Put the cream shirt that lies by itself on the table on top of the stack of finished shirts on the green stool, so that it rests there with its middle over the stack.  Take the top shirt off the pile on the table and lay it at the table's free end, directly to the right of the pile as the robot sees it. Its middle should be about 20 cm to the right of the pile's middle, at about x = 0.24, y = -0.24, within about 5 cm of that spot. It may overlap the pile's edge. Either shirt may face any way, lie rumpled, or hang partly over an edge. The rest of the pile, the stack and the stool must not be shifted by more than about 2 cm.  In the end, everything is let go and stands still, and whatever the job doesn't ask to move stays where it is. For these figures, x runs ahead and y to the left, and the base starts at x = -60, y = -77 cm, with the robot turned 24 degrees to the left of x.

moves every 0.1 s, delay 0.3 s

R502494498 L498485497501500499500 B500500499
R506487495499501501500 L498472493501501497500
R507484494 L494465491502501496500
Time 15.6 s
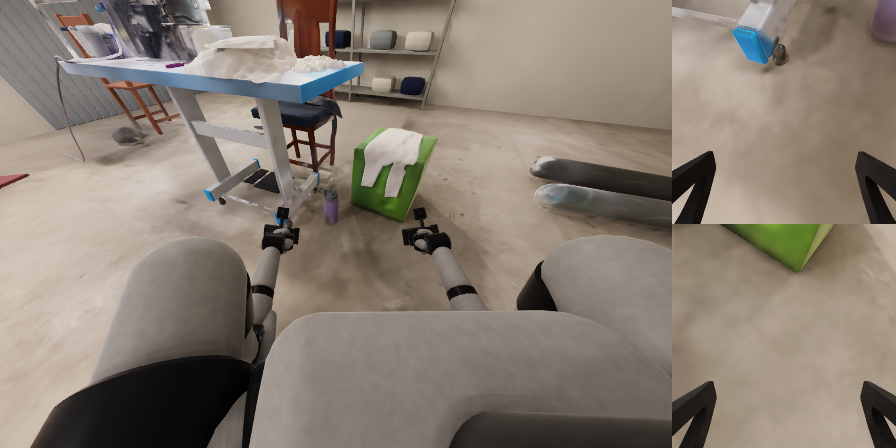C547 R584653383515565574597477501089e573602265 L440653384486564575598519501090e453602265

R510484494500500501500 L493468489501501496500
R510486492499500501500 L497472487500501496500
R509487492499501501500 L498470488501501496500
R509485493499501501500 L497468489501501496500
R508485493499500502500 L497468489501501496500
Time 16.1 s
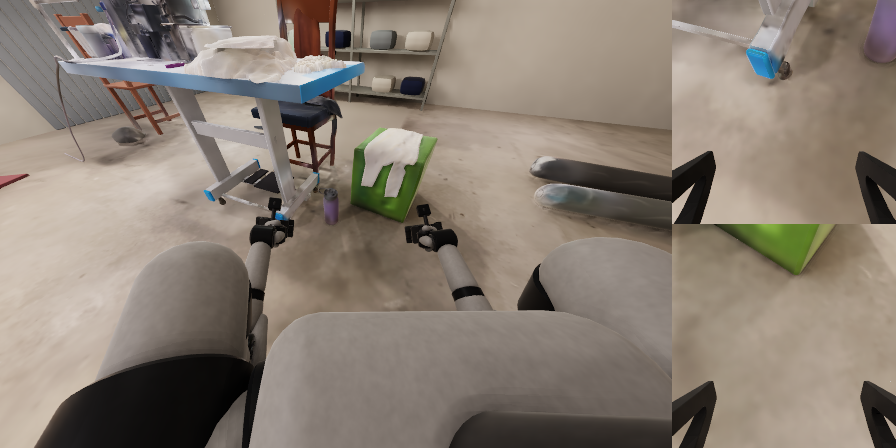C547 R586647381513566574598480501089e575602263 L438636381489562578599514502090e449602261

R509485493 L498468490501501496500
R509486493499500501500 L498468491501501496500
R507486493 L498468491501502496500
R508485493499501501500e502500496 L498467492501502496500
R508484493 L499466493501502496500
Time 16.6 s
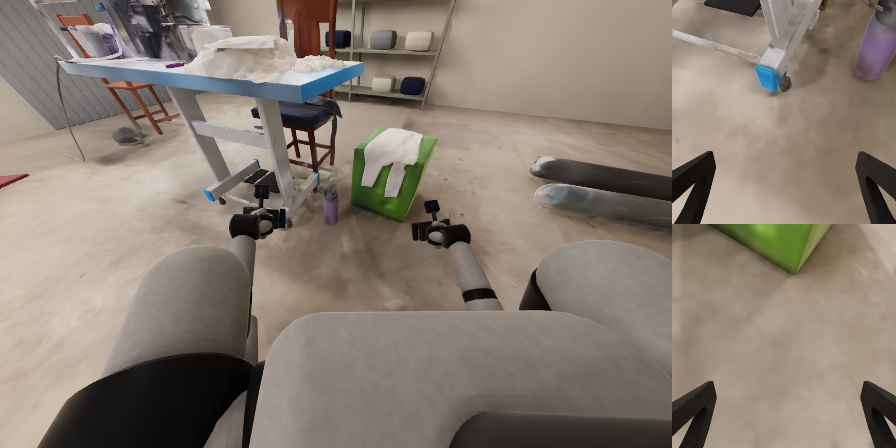C547 R588640378510568573599483502089e577602261 L435618376493560580600508503090e447602258

R508485493499501501500 L500464495502502496500
R507485493499500501500 L500462497503501496500
R508485493499500501500 L500463497502501497500
R508485493499500501500 L501463498
R507485493499500502500 L502461499
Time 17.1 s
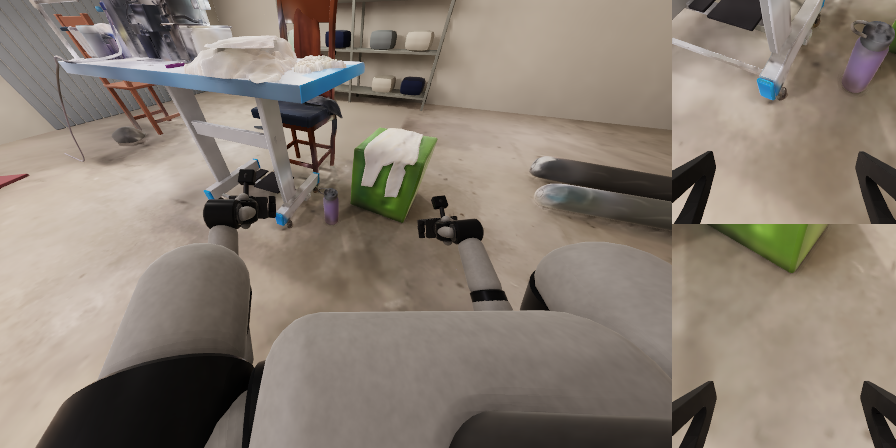C547 R591633375509569572599486501089e579602259 L432601372496558581600503502090e444600260

R508484493 L502460500501502499492
R508484493500500501500 L502460501501502499492
R507485493 L501460501
R507485493499501501500 L502460502502501500500e486480518
R506485493 L501460503e480476515
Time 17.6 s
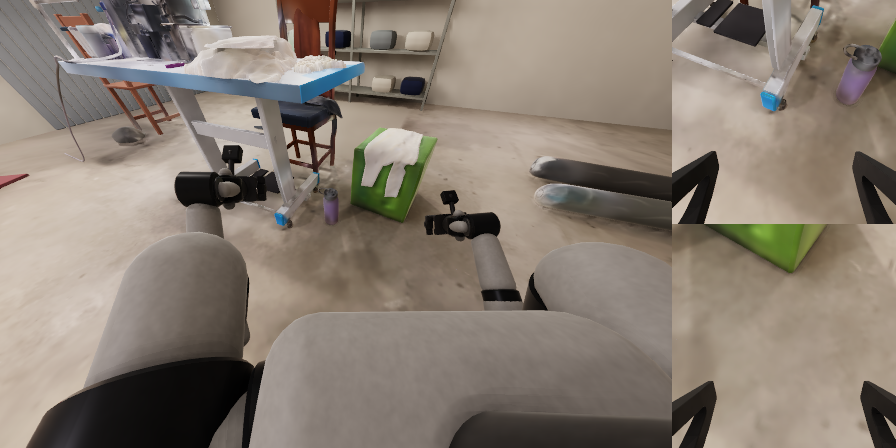C547 R594626372506570571599489502089e582601258 L430583371498558582600501502081e441595268

R507484494499500501500 L497463503
R507484494499500501500 L496462502500500500492
R508483494499500501500 L498461502500501500492
R507480494 L497460501
R508479493500500501500 L498457502500501501496
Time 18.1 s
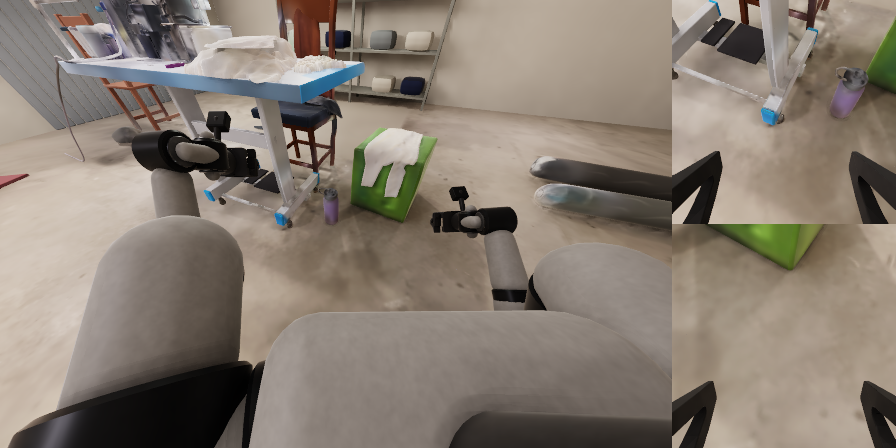C547 R597620368505572569600492501089e583598257 L431564373499555584600500501078e435584276

R507479493499500502500 L498456502
R508480492 L499457501
R508479493499501501500 L499457501500500500495
R508480493 L498457501499499500495
R508480493499501502500e506467492 L498458502500501500500
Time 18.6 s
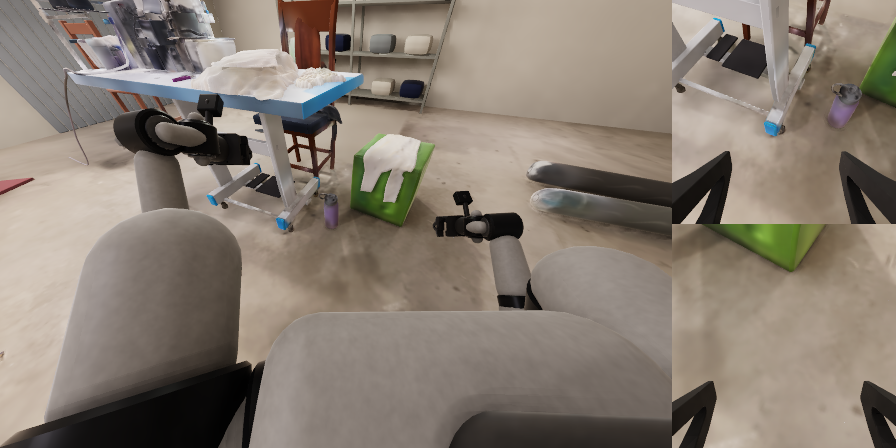C546 R600624368503572569600495501089e585600256 L430557377500554584600501500069e432580281

R506486495e505468493 L500471500498499500500
R510485494 L500471500
R509483493499501500500 L499466500
R508481493 L499463501499500499500
R508485495499500500500 L501472500
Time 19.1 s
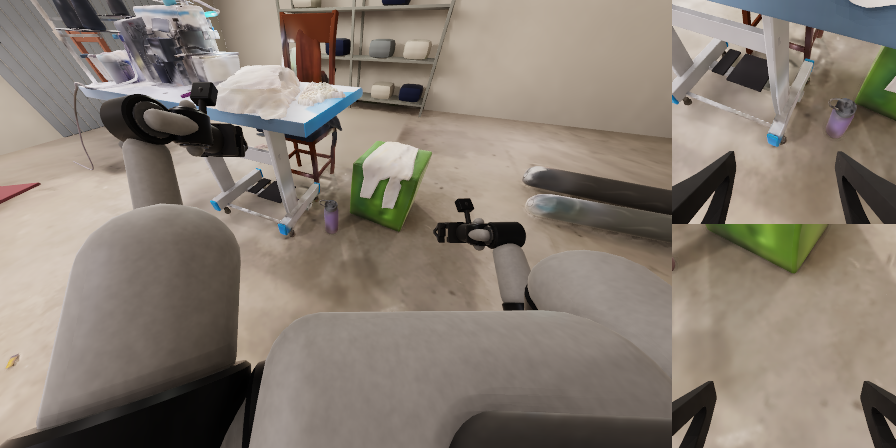C546 R599628368499573569600499502089e584597256 L426551379499553585600501501063e429575284

R507488495 L501476500499500500491
R507488495 L501478500499500500491
R506488496499500500500 L499481501
R506490496e501487499 L500483501
R505493497 L500488500
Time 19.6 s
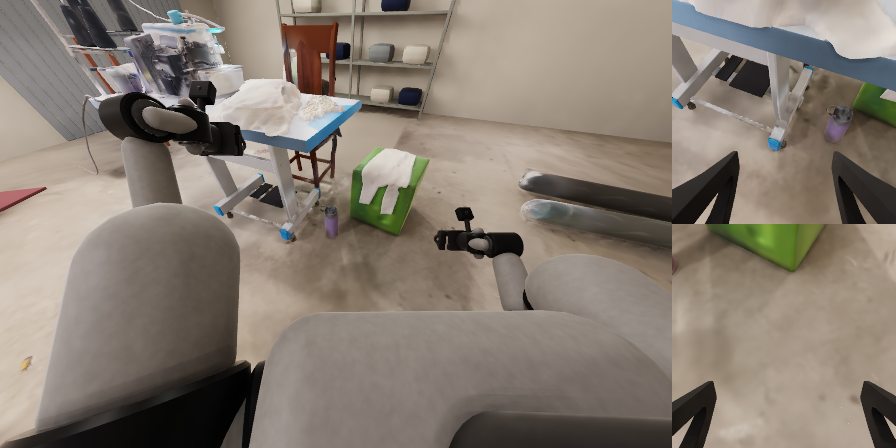C546 R606637363500573568600500500089e587601250 L431552379500552585600500500054e433577284

R505494497 L501489500
R505494498 L500491500
R505494497 L500491500
R504495498 L500492500
R505495498 L501493500
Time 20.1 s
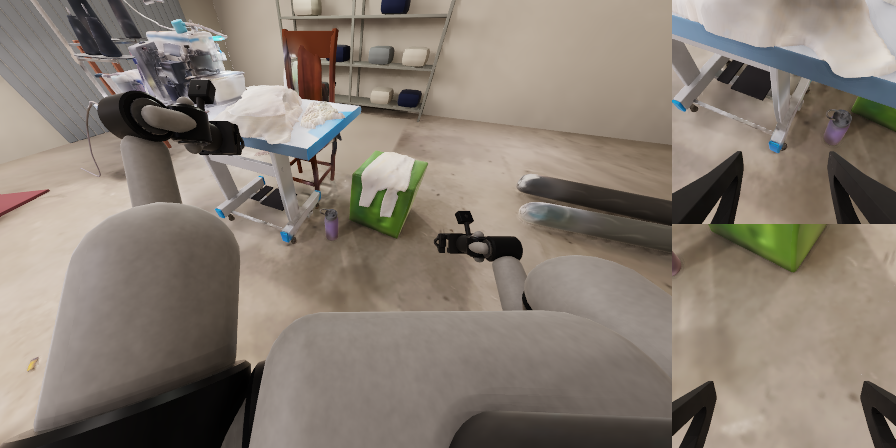C547 R607641363498574567600501502089e590602250 L432554377499552585600500501054e435578282

R504495498 L501495500
R503497499
R502499499
R502498499
R503498500
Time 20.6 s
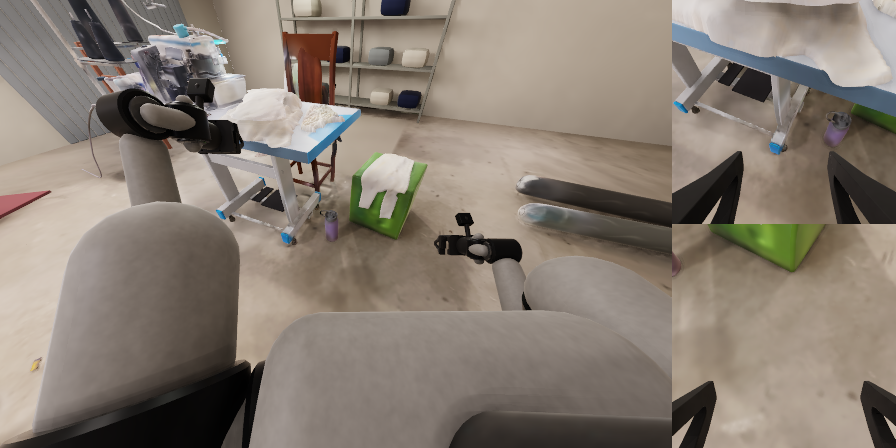C546 R605641365497574567600501503089e587600252 L428551379498552585600500502054e432576284

R502499499
R501498500
R501498500
R501498500
R501498500
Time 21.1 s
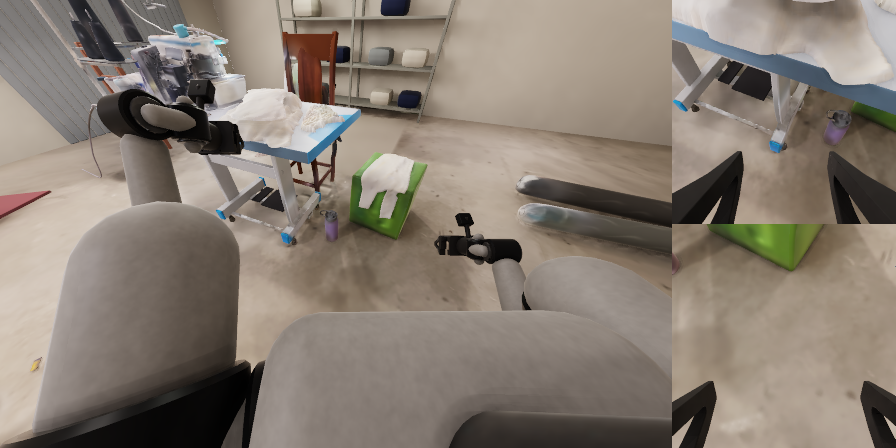C546 R605641364498574567600501503089e587600252 L428552379498553585600500502054e432575284

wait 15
L503497501500501501500e499497500
L510492504500505502500e495491502
L520485509500509503500e489481504
L527479512500513505500e483470505
L533476513499516507500e479460505
L533477510497517509500e477451503
L527481505495516510500e476443499
L517486499492515510500e476437493
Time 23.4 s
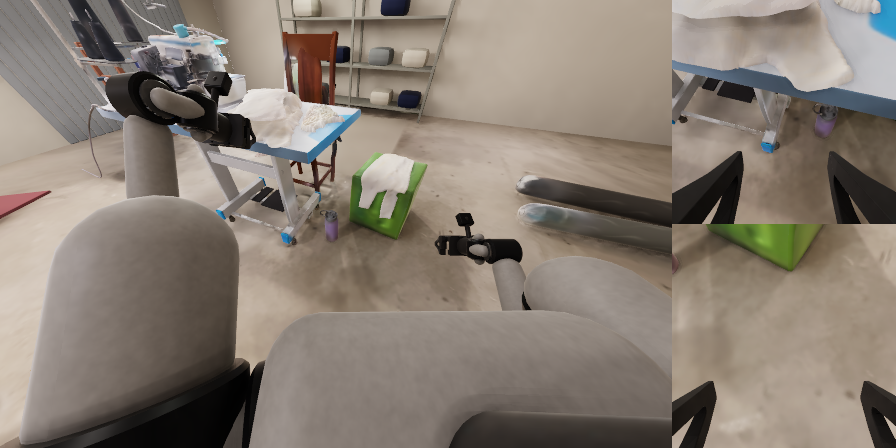C546 R605641364498574567600500502089e587600252 L438549382509556582599505485054e427567285

L505491493490513509500e478432486
L489492486489509509500e481429478
L472493479487504508500e485429470
L457491472487500506500e490431462
L445486465489496503500e495436454
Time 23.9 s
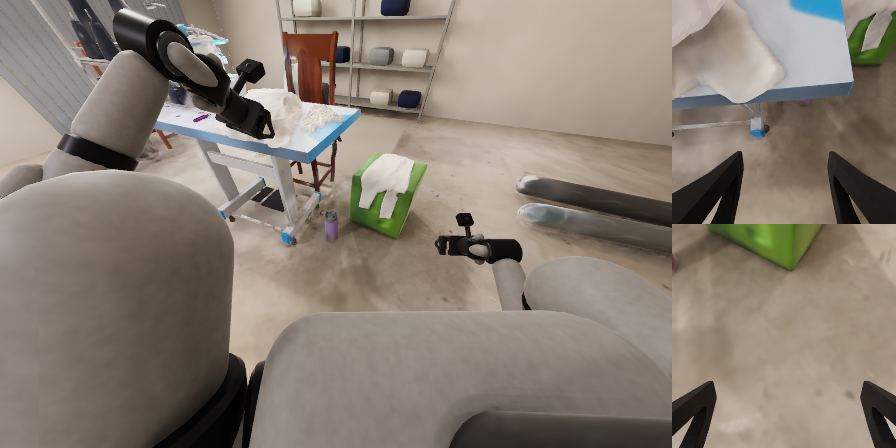C546 R605641364498574567600500502089e587600252 L449547381521573565588514455054e416536279

L436483457490492500500e499443447
L433481451492489497500e503451444
L436478447494488495500e507460443
L442478444497488493500e509468444
L449478446500489492500e510477447
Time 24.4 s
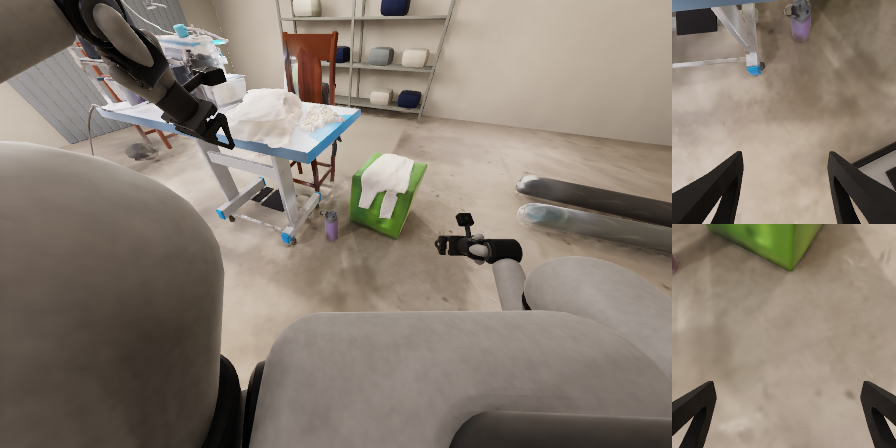C546 R605641364498574567600500502089e587600252 L423546360516588545591504459054e414508258

L457481450501489492500e511484453
L468485457501491492500e510490463
L480490468502495493500e508494473
L489493482502497496500e505496483
L497495494e502498494
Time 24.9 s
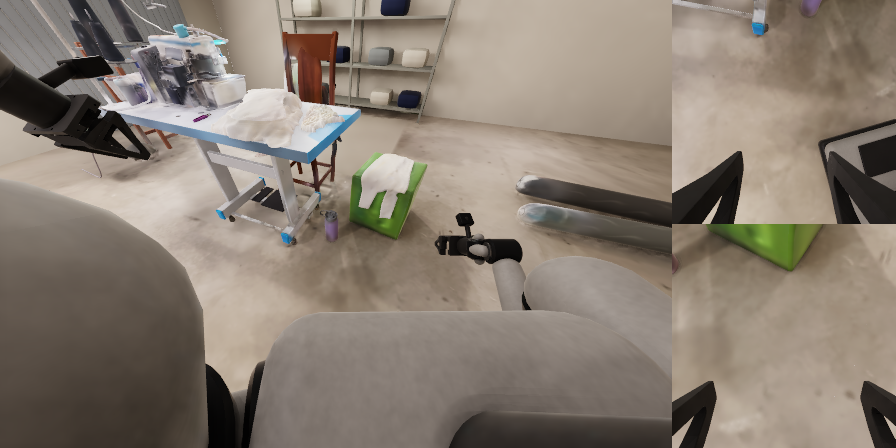C546 R605641364498574567600500502089e587600252 L400540333520587545597489478054e419496236

L502496501
L502497503
L502499503
L503499503
L503499503
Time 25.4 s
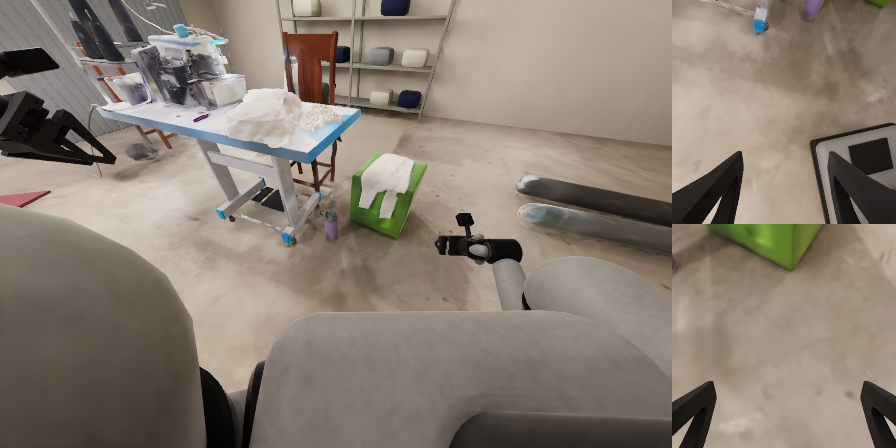C546 R605641364498574567600500502089e587600252 L397538327521586547597486482054e420495229

L502499502
L501499501
hold
hold
B505498500
B509496500
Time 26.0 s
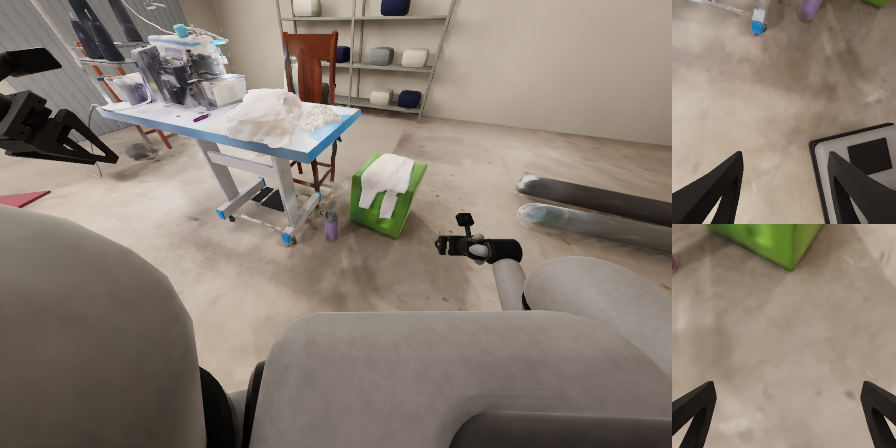C546 R605641364498574567600500502089e587600252 L397538328522585547597485481054e421495230

B514494499
B516492499
B517491500
B517491500
B518491500
B518491499
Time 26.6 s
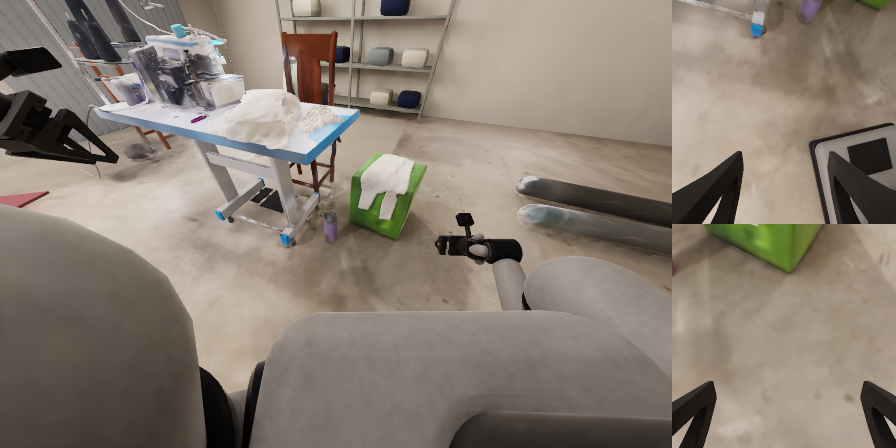C547 R608645361499574567600500501089e589604249 L400542328523585547597485479054e422499229

B518491499
B518491500
B517492500
B517492500
B517492500
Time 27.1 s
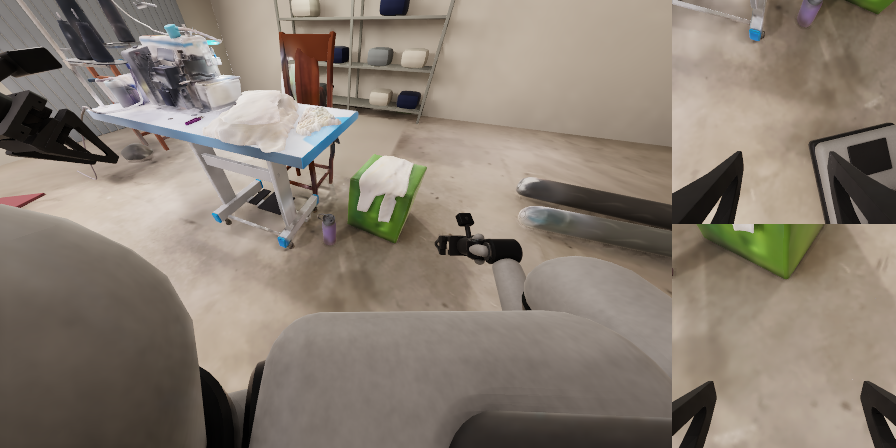C546 R611645362499574567600500502089e592604250 L402542327523585547597485480054e425499229

B517491500
B518491499
B518491499
B518491500
B518491500
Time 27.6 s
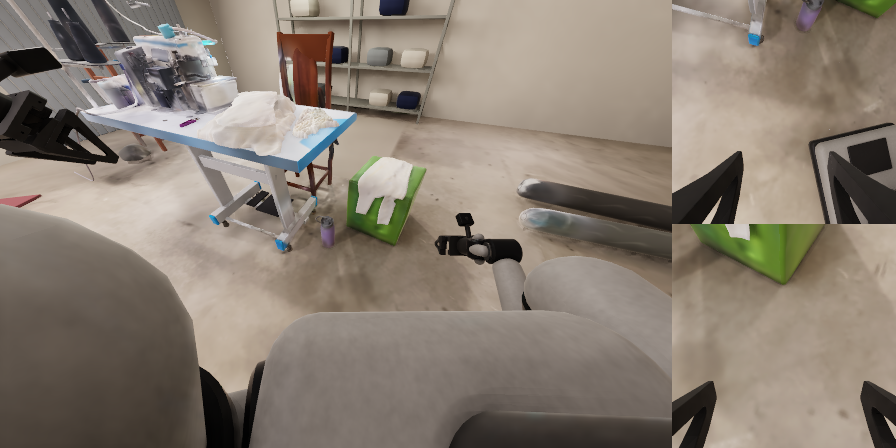C546 R609643364499574567600500501089e589602251 L400540330523585547597485480054e422497231

B517491500
B517491499
B517492499
B517492500
B518492500
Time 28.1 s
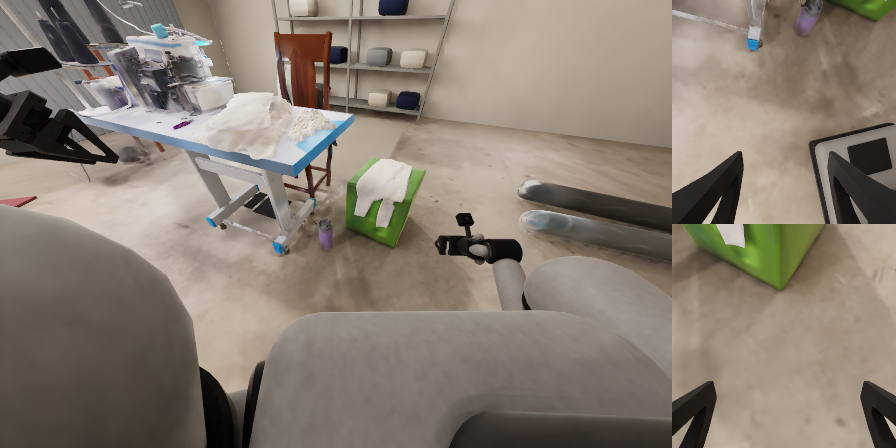C546 R606646362499574567600500502089e588605249 L398543327523585547597485480054e421500228

B518491500
B518491500
B518491500
B517491499
B517491499
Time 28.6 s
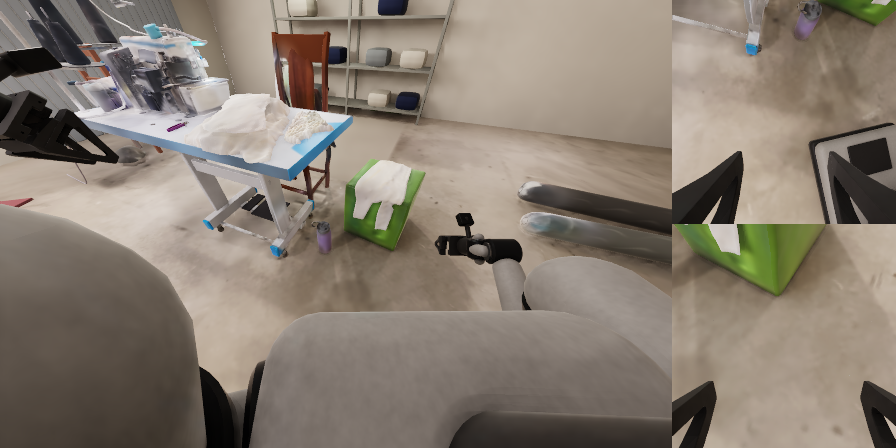C546 R606647359499574567600500501089e585606247 L397544327523585547597485479054e418501228

B517491500
B518491500
B518492499
B518492499
B518492500
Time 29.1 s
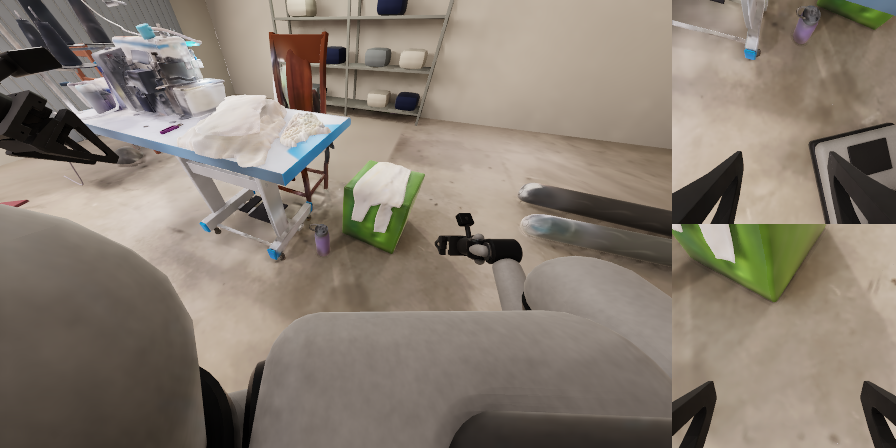C547 R607645361499574567600500501089e587604249 L399541328523585547597485479054e420499229

B517491500
B517491500
B517491500
B517491499
B518491499
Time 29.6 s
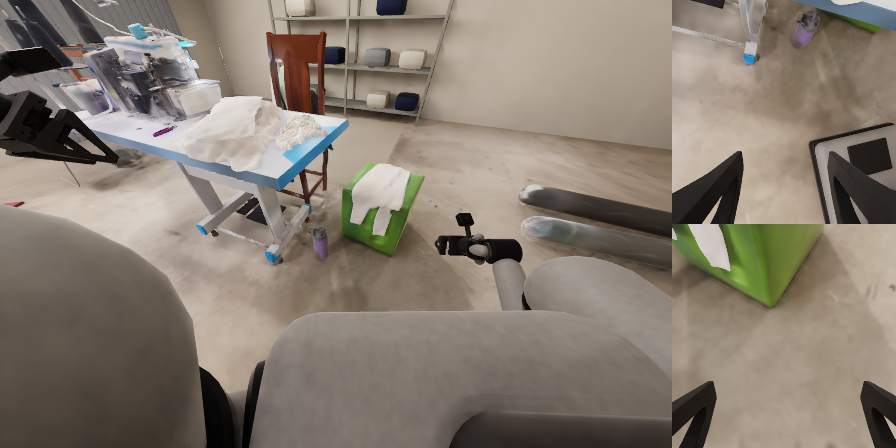C546 R609647358499574567600500501089e590606245 L401543324523585547597485479054e422501225

B518491500
B518491500
B518491500
B518492500
B517492499
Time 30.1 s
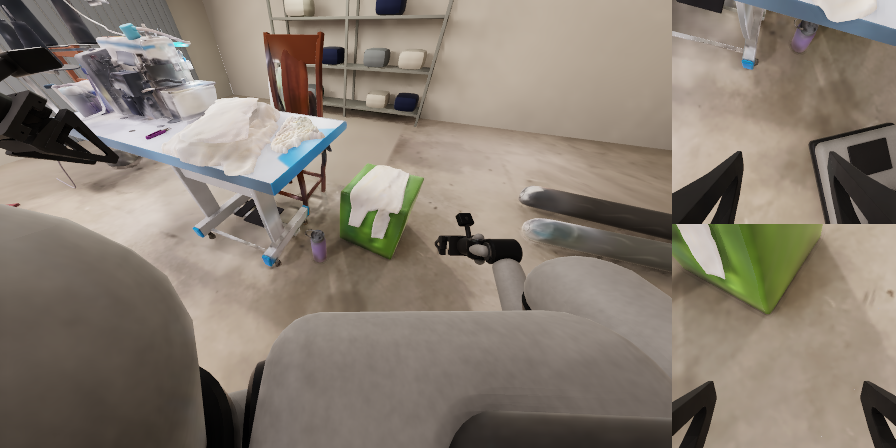C547 R608646363499574567600500502089e590605251 L400542329523585547597485480054e422500230

B517492499
B517491500
B517491500
B518491499
B518491500
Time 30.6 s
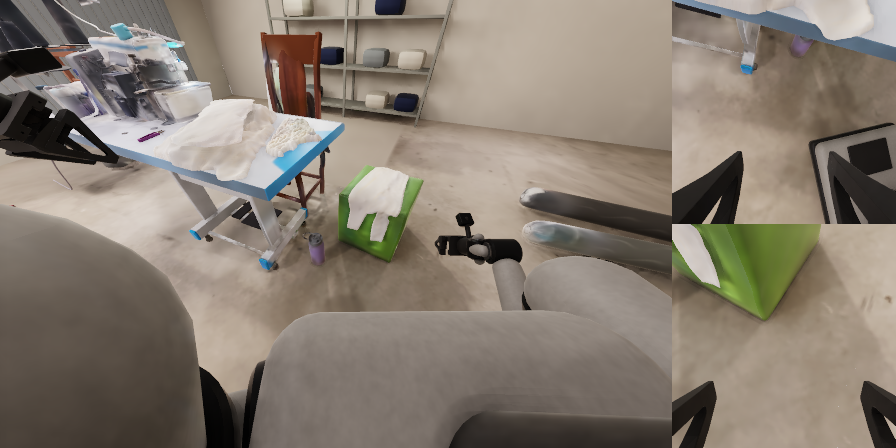C547 R611648361499574567600500501089e592607248 L403544327523585547597485479054e424501229

B518491500
B518491499
B517491499
B517491500
B517492500
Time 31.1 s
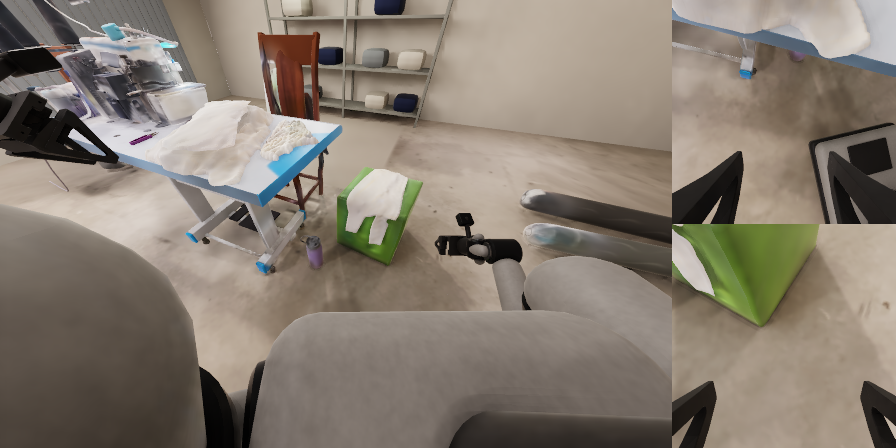C546 R610644362499574567600500501089e591603249 L402541327523585547597485480054e424498229

B518492500
B518492500
B518491499
B518491499
B517491500
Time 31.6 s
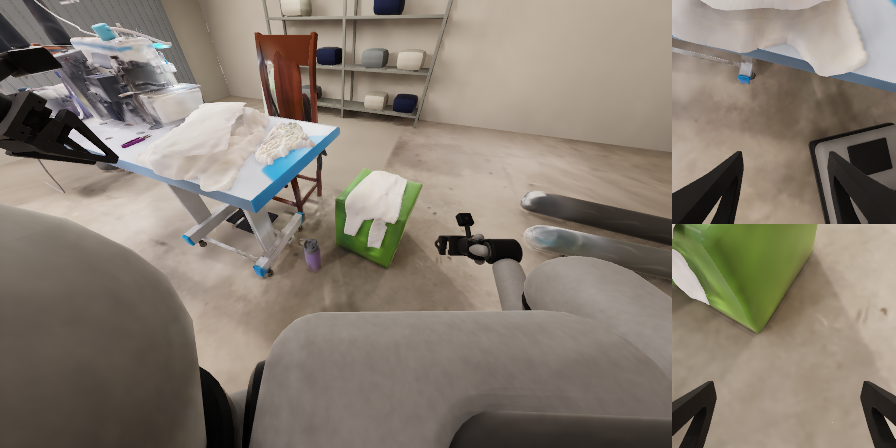C547 R609646360498574567600500502089e591605247 L401543325522585547597485480054e424500226

B517491500
B517491500
B517491500
B518491499
B518492499
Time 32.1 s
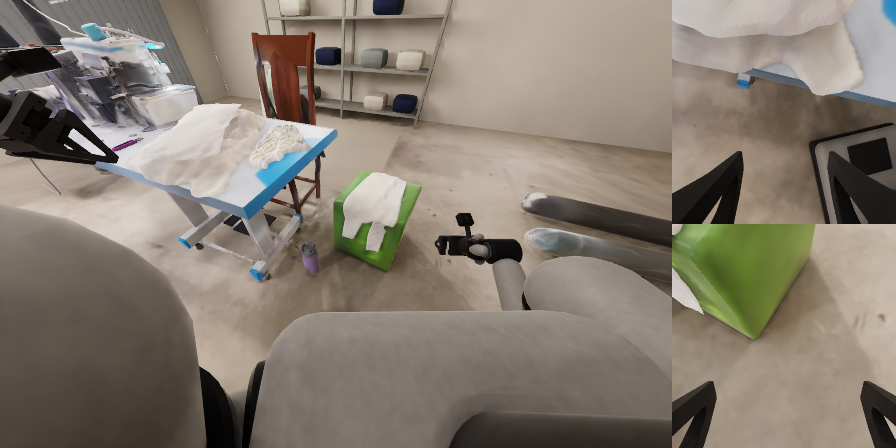C547 R609647361500574567600500500089e589606248 L400544329523585547597485479054e421501230

B518492500
B518492500
B517491499
B517491499
B517491500
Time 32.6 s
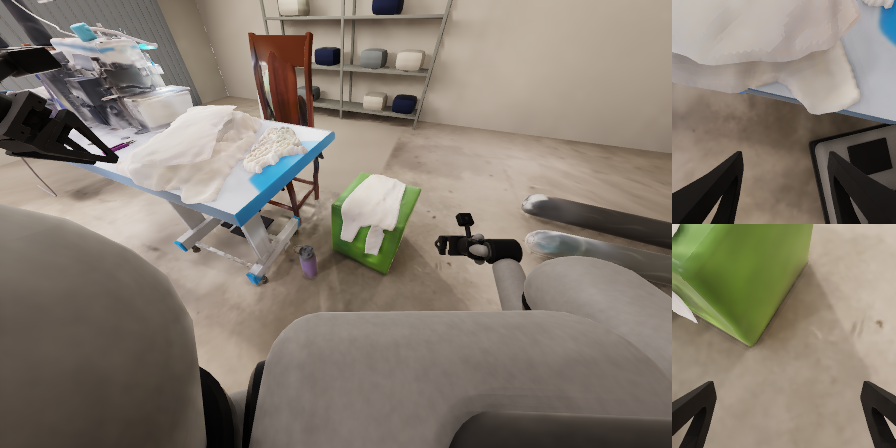C547 R605645358499574567600500502089e587604245 L397542323523585547597485480054e420499224

B518491500
B518491500
B518491500
B518491499
B517491499
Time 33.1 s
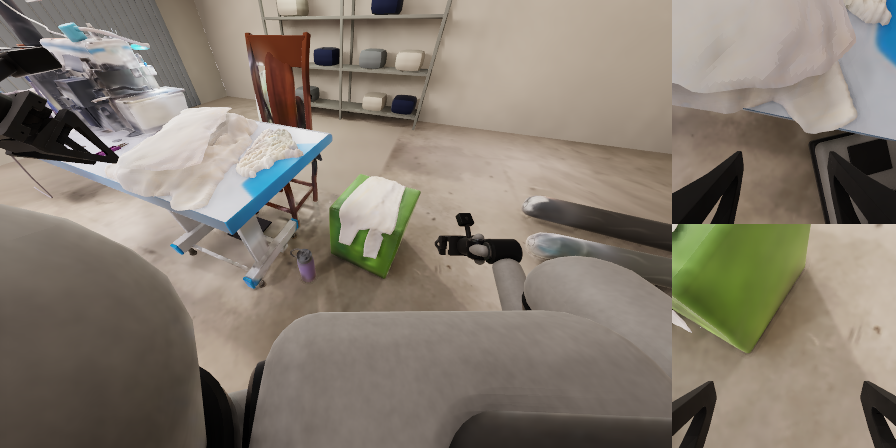C547 R604646362499574567600500502089e585605249 L396543327523585547597485480054e418500229

B517492500
B517492500
B517492500
B518491500
B518491499
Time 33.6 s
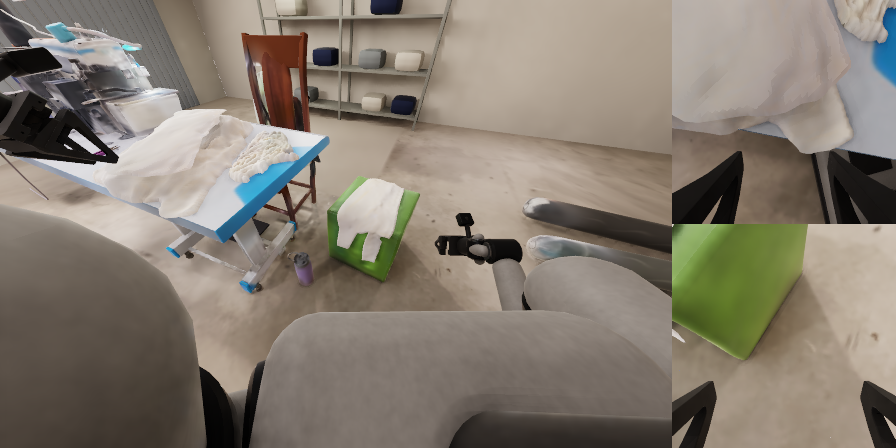C545 R608642363499574567600500501089e588601250 L400539330523585547597485479054e421496231

B518491499
B518491500
B517491500
B517491499
B517491500
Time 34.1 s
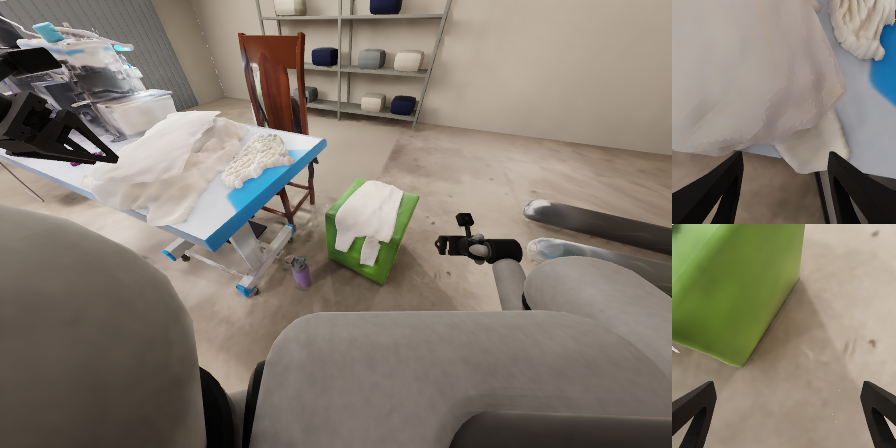C546 R608643362499574567600500502089e589603249 L400540327523585547597485480054e422497228

B518492500
B518492499
B518492500
B518491500
B517491500
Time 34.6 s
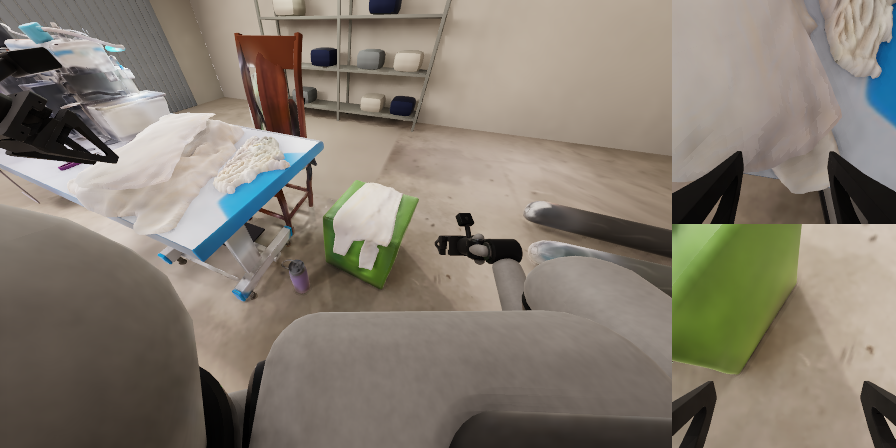C546 R606645363499574567600500501089e587604250 L397542328523585547597485480054e419499230

B517491499
B517491499
B517491500
B518491500
B518491500
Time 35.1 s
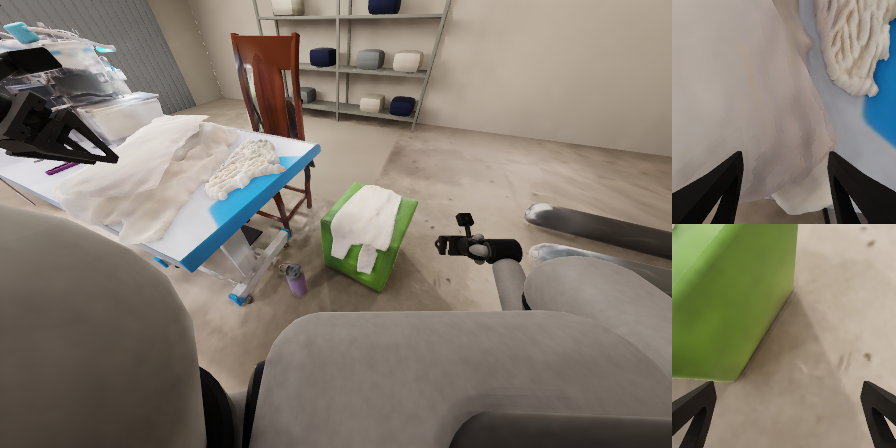C546 R606639364500574567600500500089e585598252 L397536332523585547597485479054e418493234

B518492499
B518492499
B517492500
B517491500
B517491500
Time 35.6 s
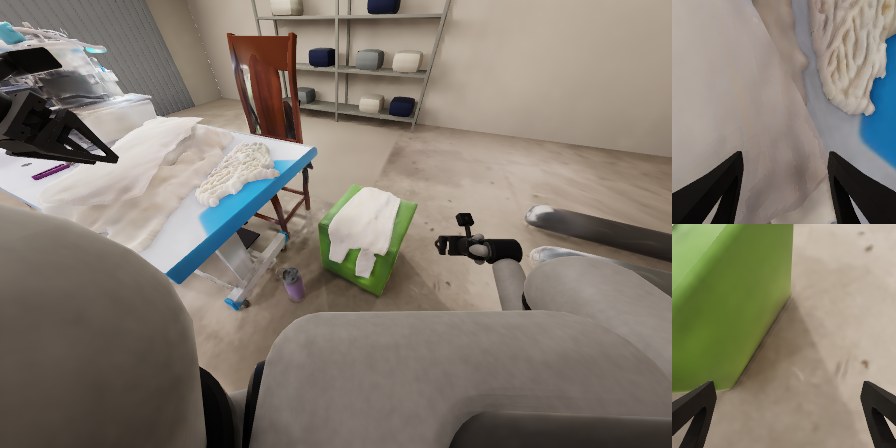C546 R607642363498574567600500502089e588601250 L399539328522585547597485480054e421496229

B518491500
B518491499
B518491499
B518491500
B517491500
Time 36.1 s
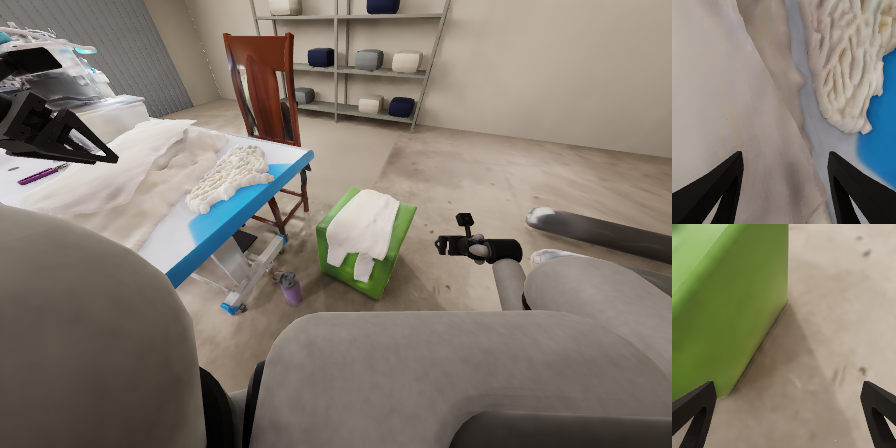C546 R608645363499574567600500500089e587604251 L399541331523585547597485479054e420499232

B517492500
B517492500
B517492499
B518491499
B518491500
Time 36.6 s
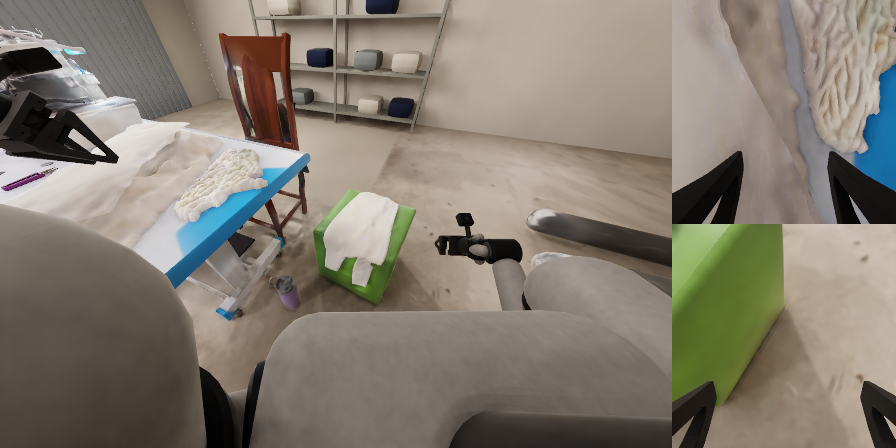C547 R609644362499574567600500502089e590603249 L400541327523585547597485480054e423498229

B518491500
B518491499
B517491500
B517491500
B517491499
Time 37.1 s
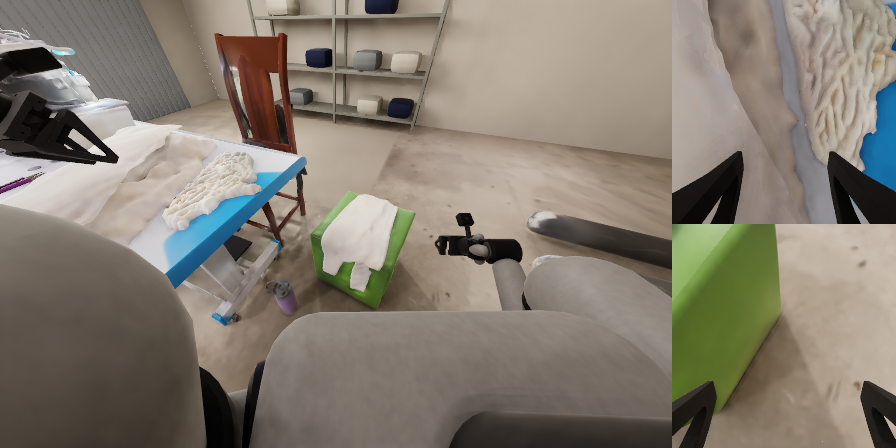C547 R609644361499574567600500501089e590603248 L400541327523585547597485480054e422498228

B518492500
B518492500
B518492499
B517491499
B517491500
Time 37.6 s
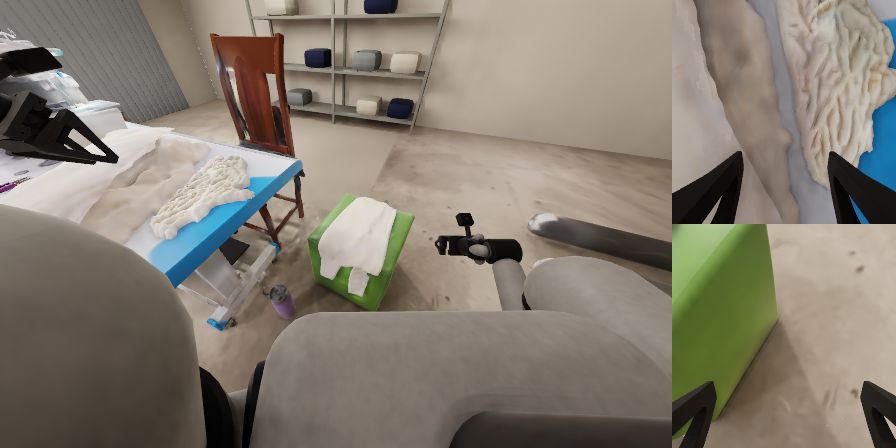C547 R608644360498574567600500502089e590603248 L400541325522585547597485480054e423498227

B517491500
B518491500
B518491499
B518491499
B518491500
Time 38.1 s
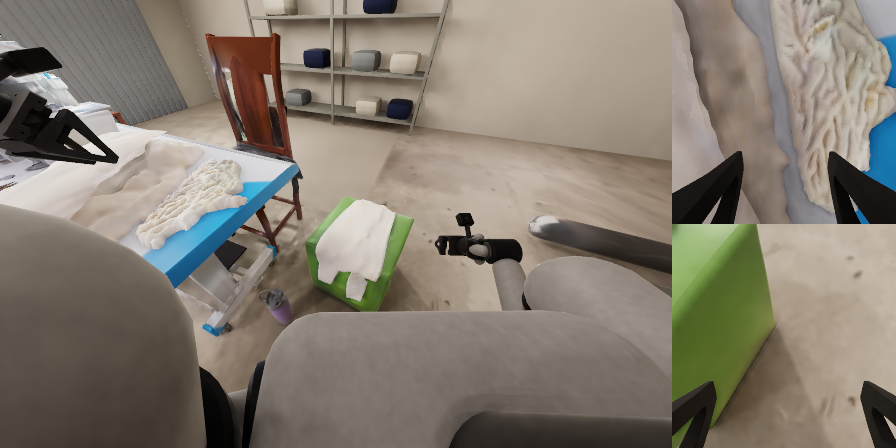C546 R608641361499574567600500500089e588600249 L400538329523585547597485479054e421495230

B517492500
B517492500
B517492499
B513493499
B509495500
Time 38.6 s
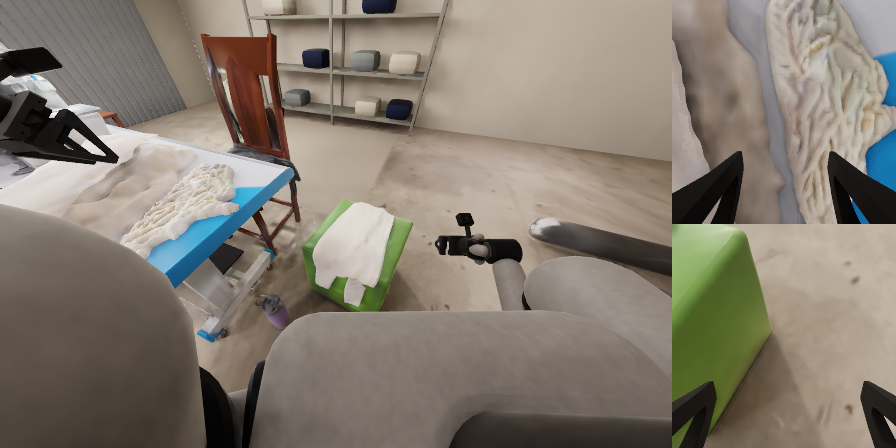C546 R610644361499574567600500501089e590604248 L401541328523585547597485479054e423498229

B505497500
hold
hold
hold
hold
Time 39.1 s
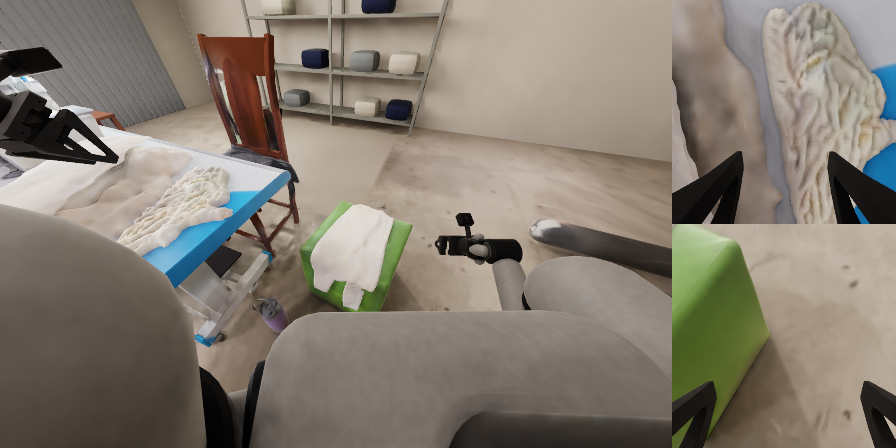C547 R608647361499574567600500501089e588606248 L399543327523585547597485480054e421501228

L506512496498499499494
L511523492496497499494
L513527491495497498500
L507513495497498499500
L503510496
L503513496
L503514497499499500500
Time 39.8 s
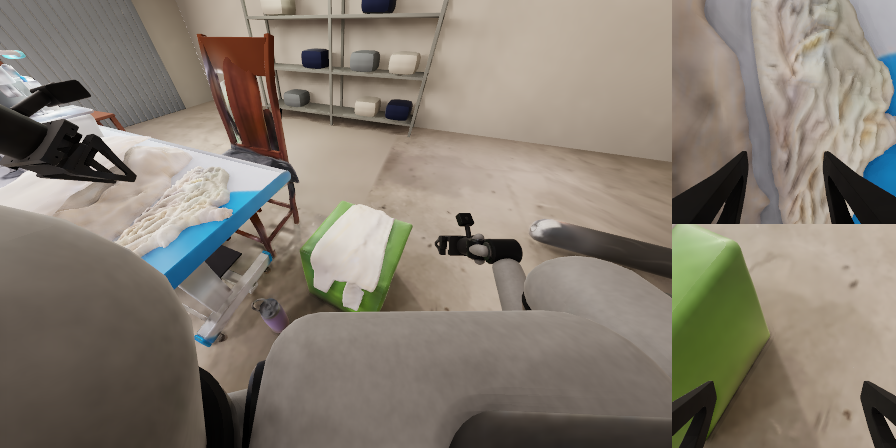C547 R608647361499574567600500501089e588606248 L403552325523587543597483483048e421501228

L502509499
L502507499
L502508498499499499500
L501507498
L501507498
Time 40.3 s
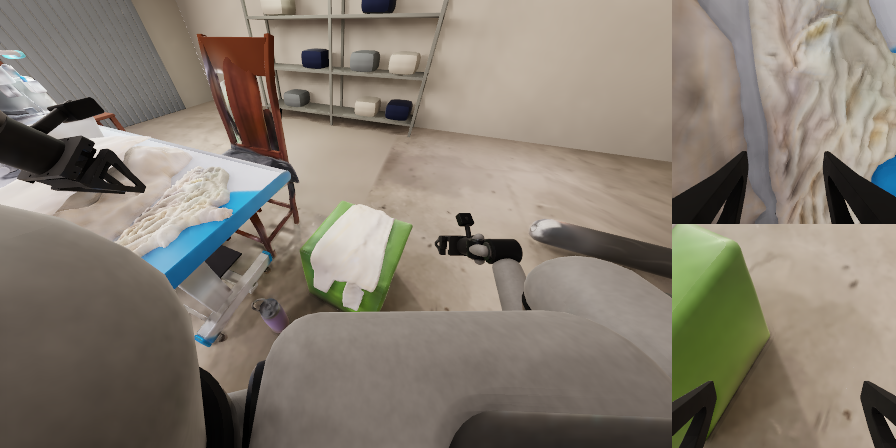C547 R608647361499574567600500501089e588606248 L404557324522588543597483484048e421501227

L502507499
L501505499
L501503499
hold
hold
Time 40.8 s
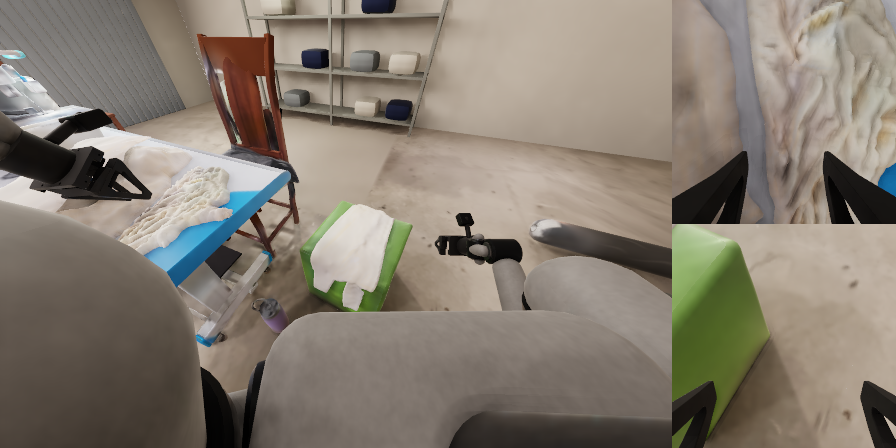C547 R608647361499574567600500501089e588606248 L404561324522588542597483485048e421502227

hold
L501503499
L501505499
L502507499
L502506500
L502506499
L501506499
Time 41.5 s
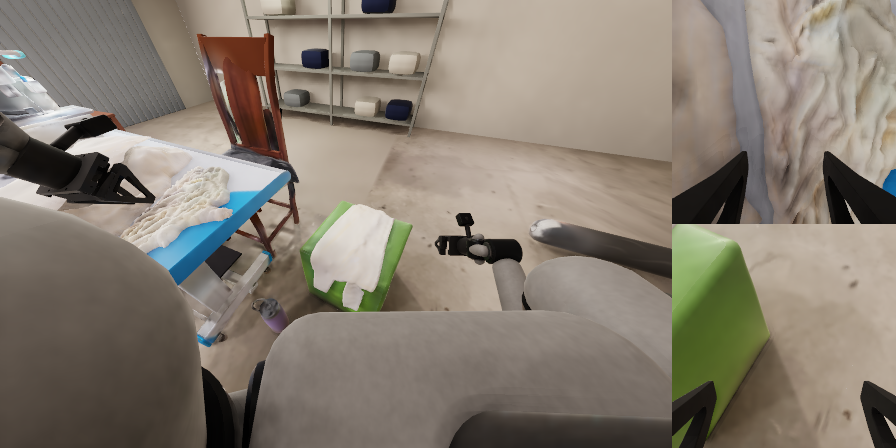C547 R608647361499574567600500501089e588606248 L405563323522588542597482485048e421502227

L500506499
L500507499
L500508499
L499508499
L499508499
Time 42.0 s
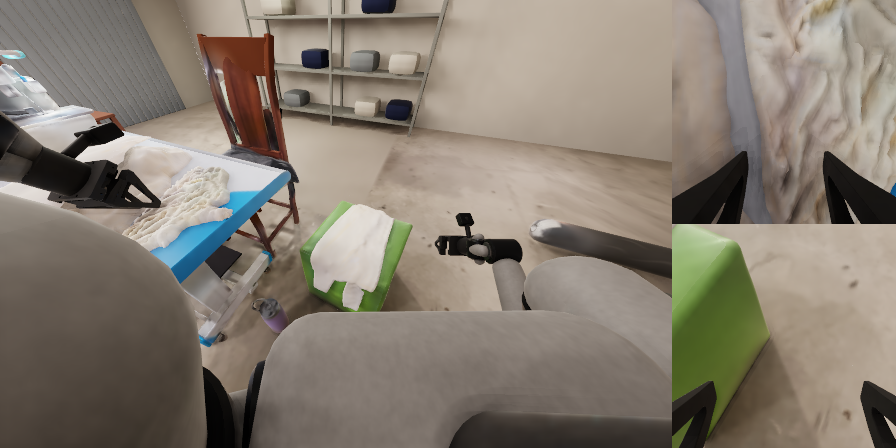C547 R608647361499574567600500501089e588606248 L406567323523588543597482485048e421502227

L499508499
L500500500500500500500
L500500500
hold
hold
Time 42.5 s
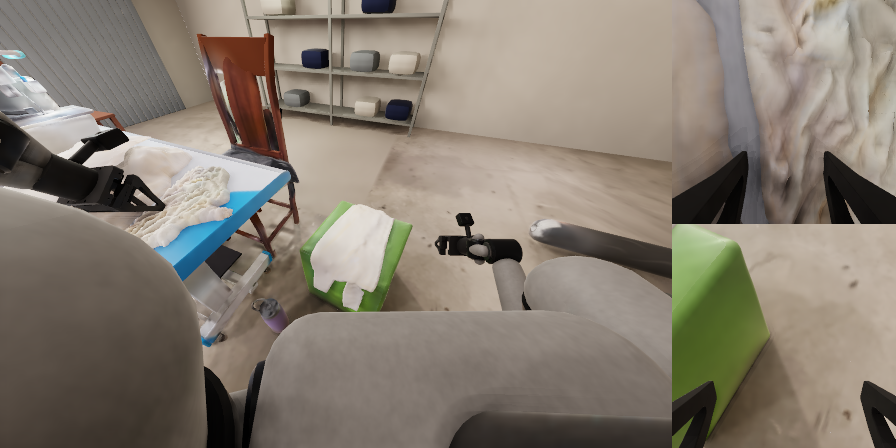C547 R608647361499574567600500501089e588606248 L405568324522587543597483485048e421502227

L500502499
L500503499
L500503499500500500460
L500503499500500500460
L499504498499500500467
L501505497498500499487
L501504498498500499492
